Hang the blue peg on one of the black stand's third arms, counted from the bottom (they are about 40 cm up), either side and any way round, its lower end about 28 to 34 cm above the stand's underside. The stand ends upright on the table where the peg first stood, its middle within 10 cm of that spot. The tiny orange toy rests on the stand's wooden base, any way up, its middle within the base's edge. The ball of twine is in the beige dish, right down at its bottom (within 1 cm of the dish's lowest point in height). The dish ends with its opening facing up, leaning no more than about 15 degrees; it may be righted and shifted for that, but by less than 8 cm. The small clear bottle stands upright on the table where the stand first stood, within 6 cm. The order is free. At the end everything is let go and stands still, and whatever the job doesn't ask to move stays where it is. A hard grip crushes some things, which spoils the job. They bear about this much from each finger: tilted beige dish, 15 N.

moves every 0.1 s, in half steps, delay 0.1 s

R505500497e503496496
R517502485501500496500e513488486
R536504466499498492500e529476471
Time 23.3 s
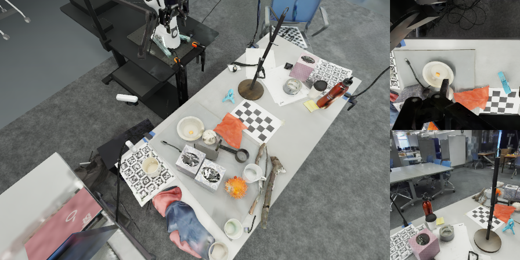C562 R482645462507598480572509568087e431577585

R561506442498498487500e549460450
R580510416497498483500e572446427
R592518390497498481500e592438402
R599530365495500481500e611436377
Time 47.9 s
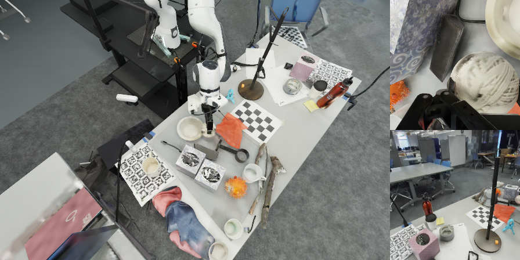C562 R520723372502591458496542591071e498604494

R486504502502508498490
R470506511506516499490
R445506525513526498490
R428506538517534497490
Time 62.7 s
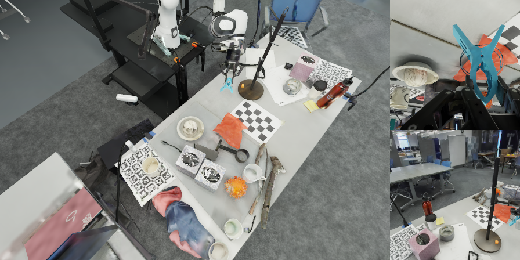C562 R551710442488574434598500482032e519590560

R503500496
R503500494
R503500494
R503500494
R503500494
R503500494
R503500494
R504506503500500502490e504504501
R510518524506500503490e493492493
R520530558515500507490e475474479
R538536598525500508490e452452463
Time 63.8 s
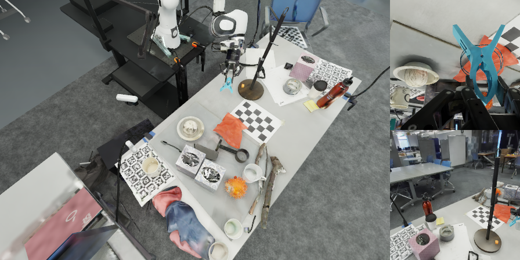C562 R551713446485575435598504482032e517588559

R556524634532496506490e420426445
R574488655534492504490e388406430
R585436665533490500490e355394424
R591376662527488495490e326392425
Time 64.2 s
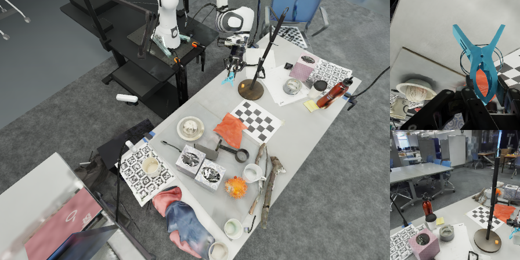C562 R563714468483582445598513489032e506579554

R586318649516484491490e305398433
R567270627504482489490e290412447
R539238602493484484490e287430465
R511306565492490486490e341456480
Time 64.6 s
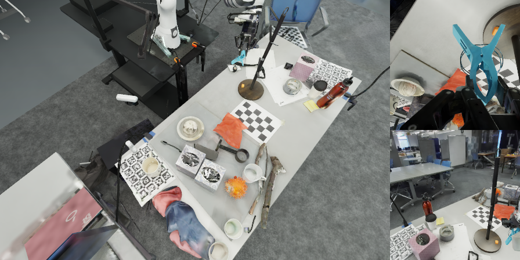C562 R576682487491583445600509498032e483569548

R491310549486492487490e353472495
R475318540480494488490e367484505
R467318539475494490490e374492513
R466334535478496488490e388498515
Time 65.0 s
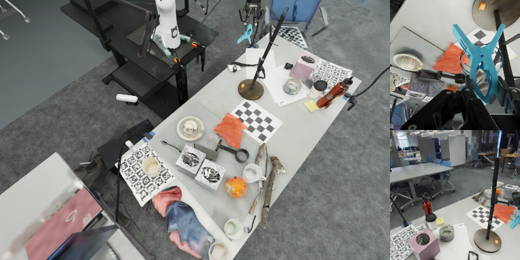C562 R574656492497578437600504500032e464565547

R469380525483498491490e416500514
R479440515491500494490e454502510
R488486508
R497512504
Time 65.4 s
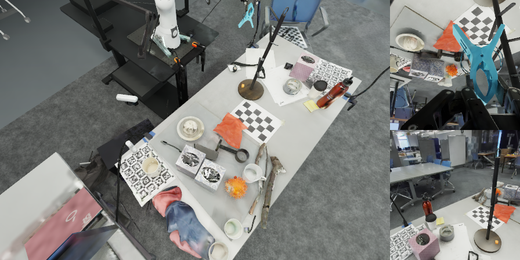C562 R571638494501573432600499500032e453565548

R499520504
R501520506
R501520506
R503516507
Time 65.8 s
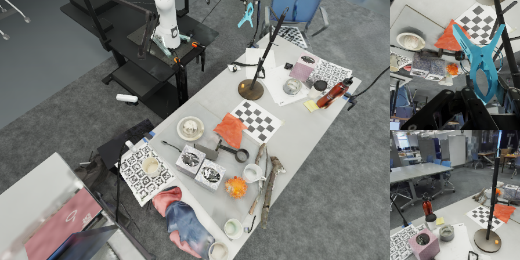C562 R570640494500573432600500500032e453565549

R505512505
R506506503
R506504501
R506502501
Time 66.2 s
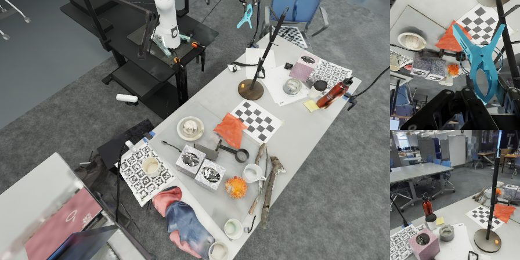C562 R570641495499573431600501500032e453565549

R506500501
R504500501
hold
hold
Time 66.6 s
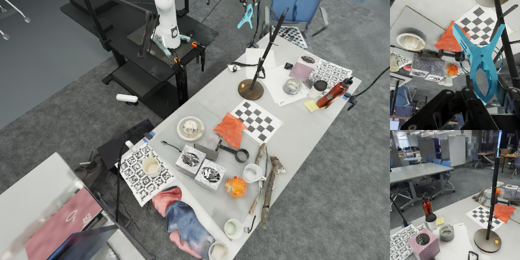C562 R571641495500573432600500500032e453565549

hold
hold
R523502496500500498490
R544504491501500496490
R572506484499500494490
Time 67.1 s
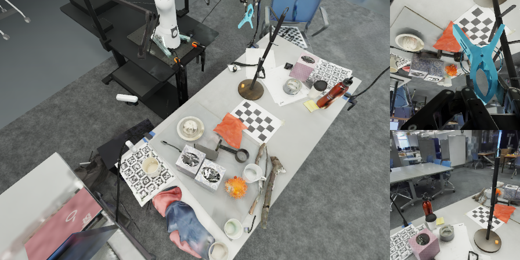C562 R572641495502573432600499501032e455565549

R591506477499500492490
R600506473497500491490
R595506468497502493490
R585506466
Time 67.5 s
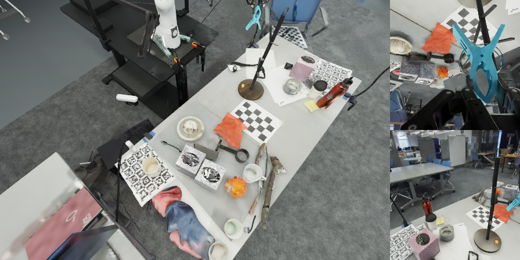C562 R585643492506573432600493502032e465565549

R575504468497502495490
R564502471
R551500476
R537500476
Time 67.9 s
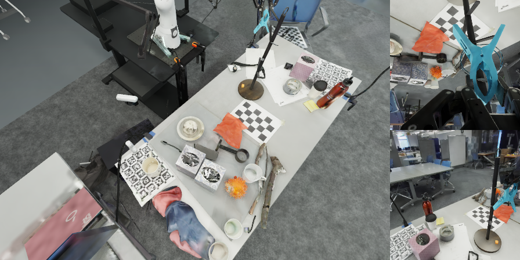C562 R593645489507573432600492501032e472565549

R526500476
R520500477
R516500476498500498490
R516500476
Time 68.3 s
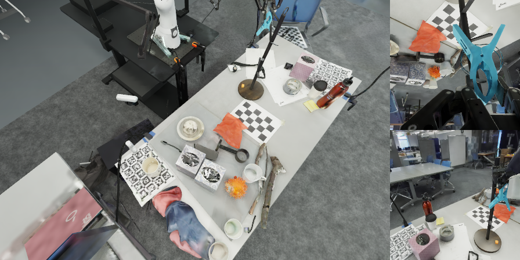C562 R595646487507573432600491501032e475566549

R514500476
R513498482
R512496488
R512494492
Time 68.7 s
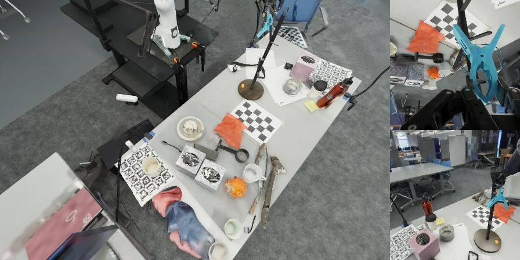C562 R595647485508573432600490501032e476566549

R511492494
R509492493
R509494495
R505496497
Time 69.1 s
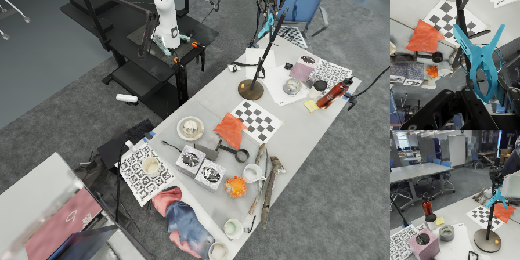C562 R596646484508572431600490501032e477566548

hold
hold
hold
hold
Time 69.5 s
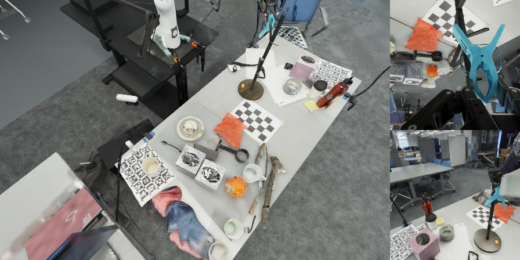C562 R597646484508572431599490501032e478566548

hold
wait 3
R497504491
R497508483
R498512477
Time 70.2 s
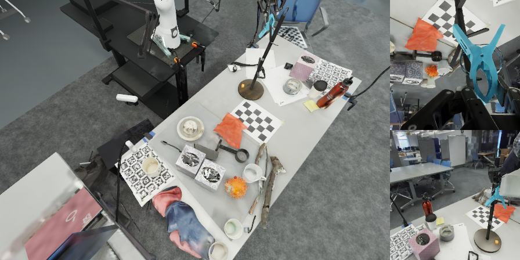C562 R596646483507572431600491501032e478566548

R501516474
R503518472
R505520470
R506520468
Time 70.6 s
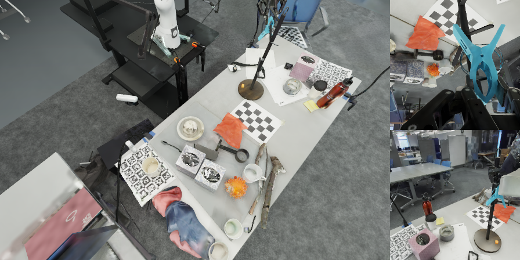C562 R596648479507572431600491500032e479567548

R506520467
R506522465
R506520465
R506518467
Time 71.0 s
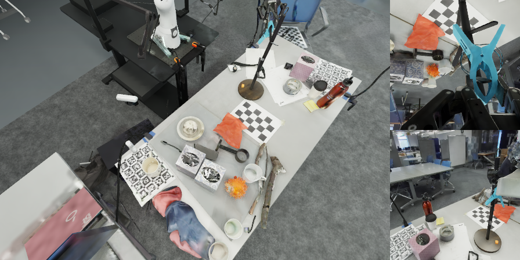C562 R596651474507572431600491500032e481567547

R507514473
R506514477
R508514479
R508514479
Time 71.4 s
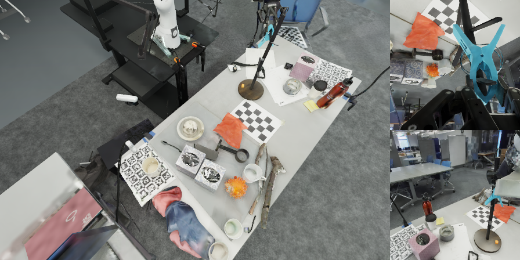C562 R596652471507572431600491501032e482568546

R506514479
R506514479
R505510485
R506508489
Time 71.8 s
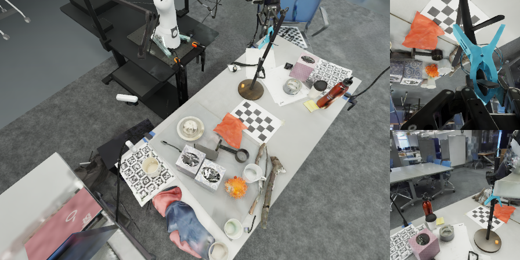C562 R596654469507572431600491501032e483568546

R505506493
R505506495
R505504495
R505504495
R503504494
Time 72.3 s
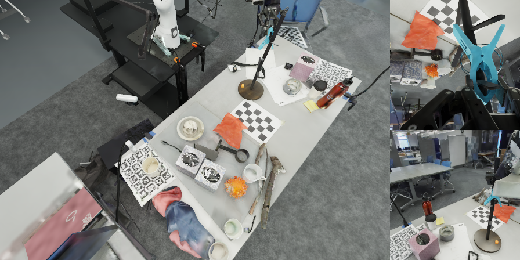C562 R596654469507572431600491501032e483568546

R503502496
hold
hold
R501500504
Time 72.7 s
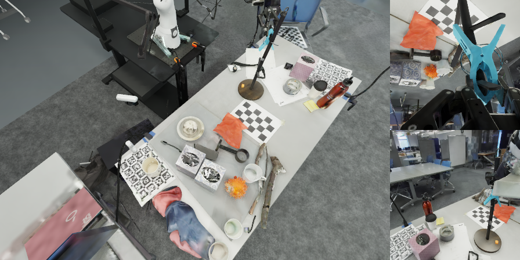C562 R597654468508572431600491501032e484568546

hold
hold
hold
hold
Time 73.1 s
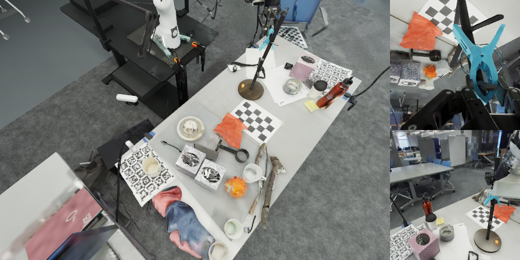C562 R597654469508572431600491501032e484568546

R498500500500500500531
R500500500500500500531
R500500500500500500531
R500500500500500500523
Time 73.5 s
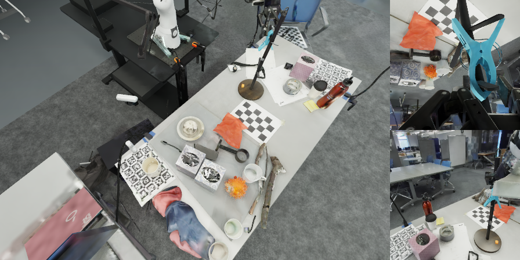C562 R597654468508572431600491501049e484568546

R500500500500500500513
hold
hold
hold
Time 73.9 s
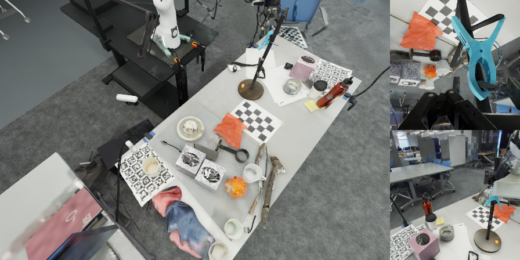C562 R597654469508572431600490502062e484568546

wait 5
R499482516
R496464532
R517440529493510505500
R533420522486520510500
R540420505480530513500
R544432491475536514500
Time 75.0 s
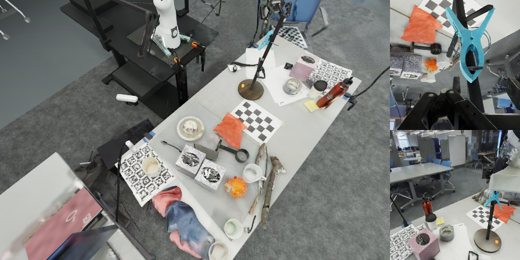C562 R601642471501567425600494496062e488570547

R526450490473542516500
R511456494471544515500
R497462504474538512500
R488462510476530508500
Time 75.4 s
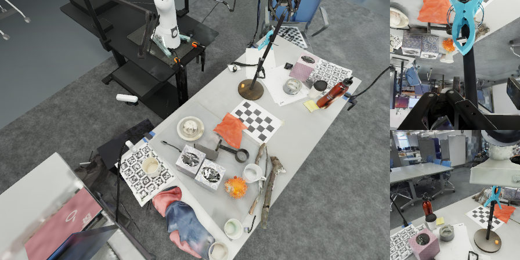C562 R602637470484557420598500480062e496573549

R488470510483520505500
R491478507489514502500
R491484505494510501500
R491488505496508499500
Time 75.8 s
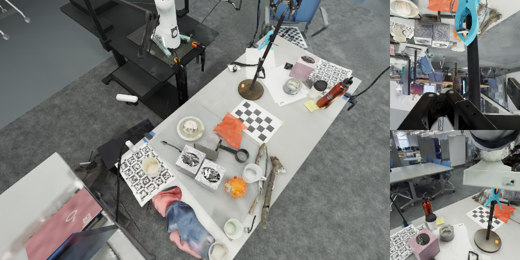C562 R602634470478552418597501475062e501575550

R493492505496508499500
R493494505496508499500
R495496505496506499500
R497498506
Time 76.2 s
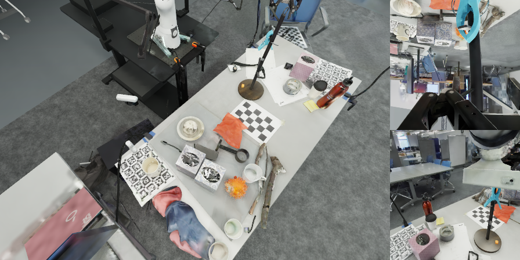C562 R601633470476552418596500472062e501575550

hold
hold
hold
hold
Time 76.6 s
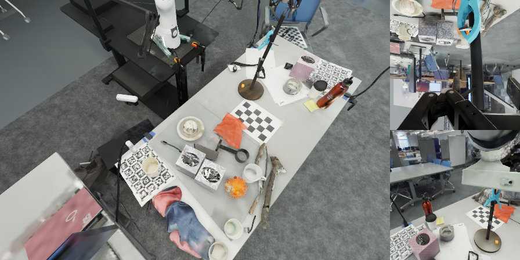C562 R601633471475551418596500471062e502576551

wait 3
R497510483
R492520466
R487534447
R485544436
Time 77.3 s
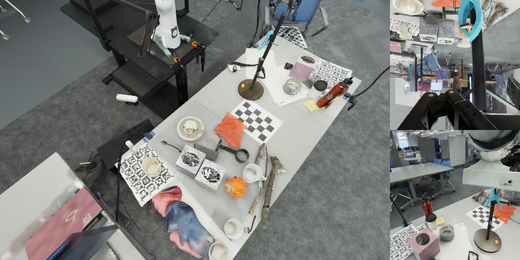C562 R599634467473550417595501470062e502576550

R489540447
R493534460503496496500
R497528471503494496500
R498526477503494496500
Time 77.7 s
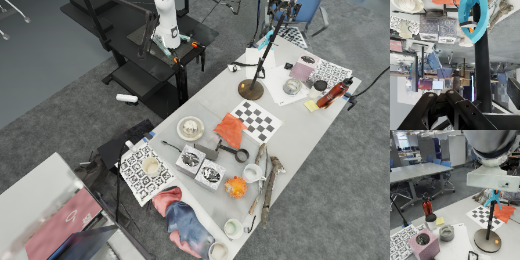C562 R597638461473549417595501469062e503577548

R498526477505494497500
R499522484505494497460
R500518488503494496460
R501514494503494496460
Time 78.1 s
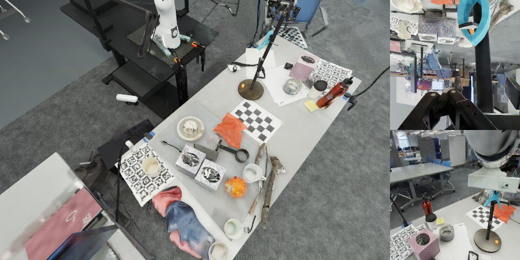C562 R597639458473549417595501470049e503577548

R503514496503496496460
R503512496505496497461
R503512496505496497471
R501512496505496497480
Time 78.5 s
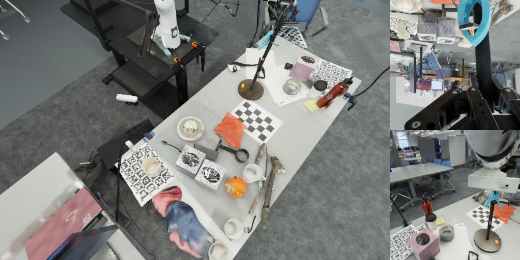C562 R597639458473549417595501470020e503576548

R502512498505496497480
R502512498503496496480
R502512500
R499512504
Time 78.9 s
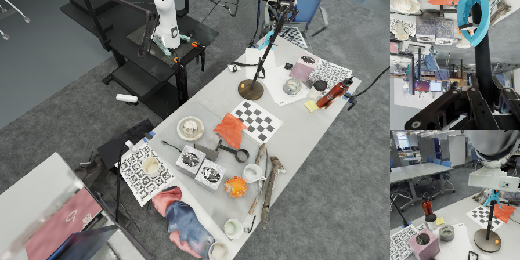C562 R597639457475550417596500471020e502576547

R501512504
R501512504
R501512504
R499512504
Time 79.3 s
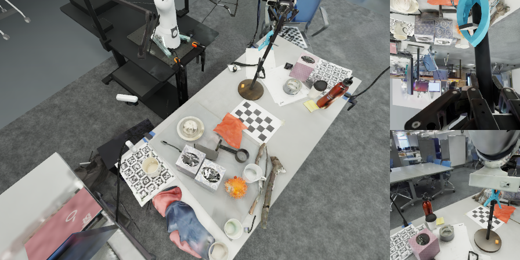C562 R597639457476551417596499472020e502576547

R499498504
R499482504
R499470504
R499456504
R499456504
R499456504
R499456504
R497456504
R497458504
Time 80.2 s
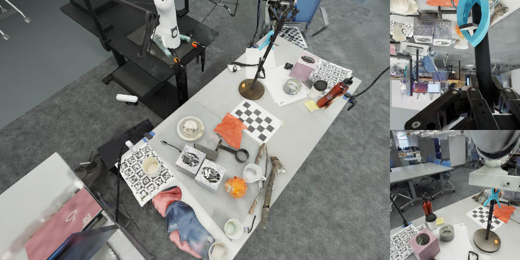C562 R598637458477551417596498472020e501575547

R496466501
R494480501
R494494501499502506490
R498502502
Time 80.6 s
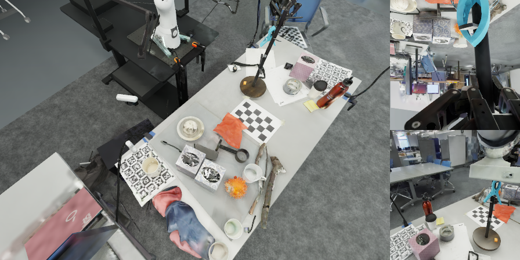C562 R597633458477552417596499472020e500575547

R500506500
R502506498
R504506499
R504504499
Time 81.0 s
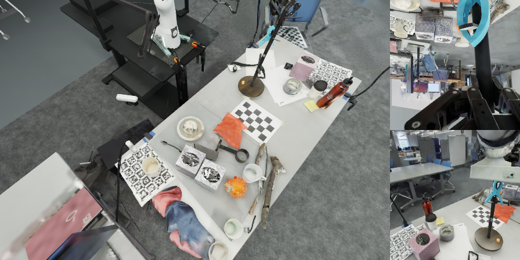C562 R597634458476551418596500472020e500575547

R504502499
R502498498
R502496498
R502496498
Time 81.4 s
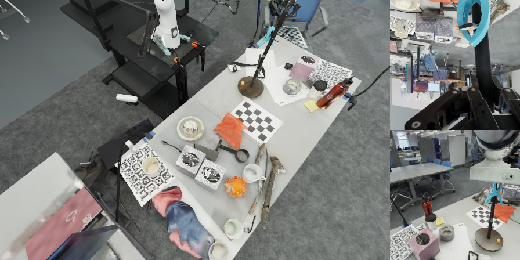C562 R597634458476551418596500472020e500575547

hold
hold
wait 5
R477496490500502500490
R457494480
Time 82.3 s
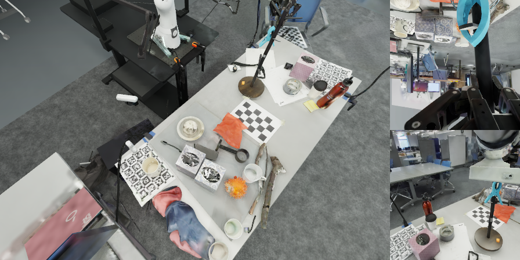C562 R597634457475551418596500471020e500575547

R430492470500510500490
R409492466500514498490
R419494476500512498490
R415498477500516498490
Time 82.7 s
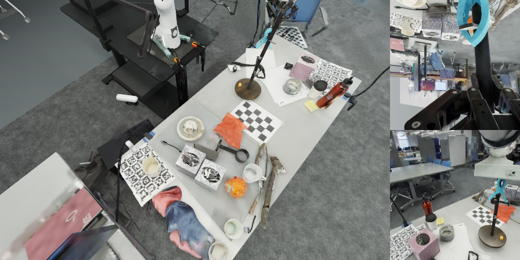C562 R588632452469550419594501465020e498574546

R410502478501520496490
R424504485501518496490
R418506482503520496490
R412508481503524496490
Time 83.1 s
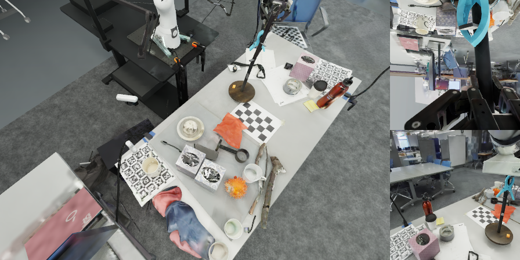C562 R577632447460549423589501454020e496573545

R423508487503522496490
R420508482503524496490
R414508481503526496490
R425508485503520494490
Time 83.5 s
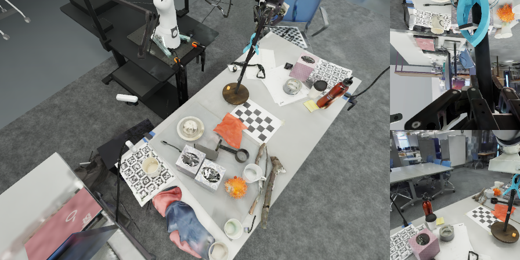C562 R567632443451549428583501445020e495573544

R420508482503522496490
R414508479503526494490
R429508488503520494490
R437522489503518496490
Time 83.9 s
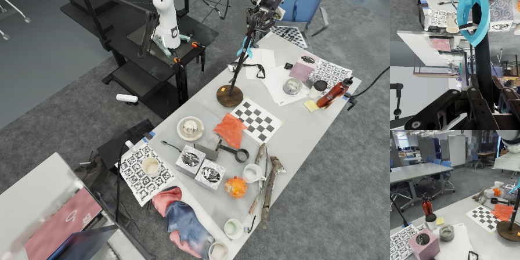C562 R557632438443550434576501435020e494573542

R444534494501516496490
R457540501501512496490
R471542505501508496490
R483538507
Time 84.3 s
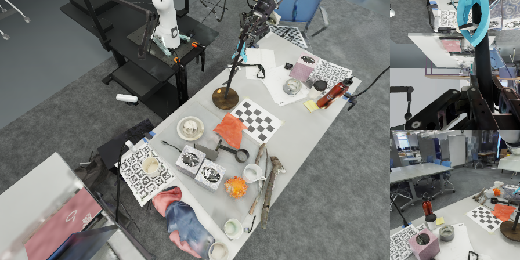C562 R551636436439550438571501430020e494573541

R491536507
R495528505501500496540
R497522504501500496540
R497518504501498496540
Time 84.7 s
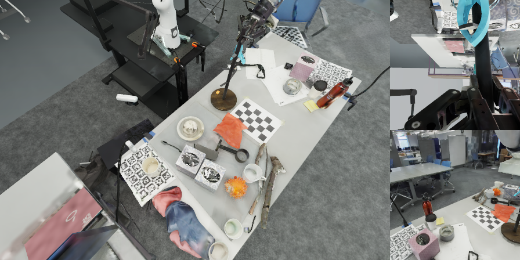C562 R550637437438549439571501429030e494573541

R497518504501498496532
R497520504503498496523
R495522505503498496514
R495522505
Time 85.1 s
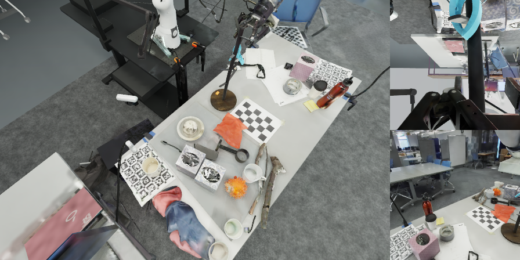C562 R550637437438549439571500429063e494573541

R495522505
R497518504
R497512504
R500504502
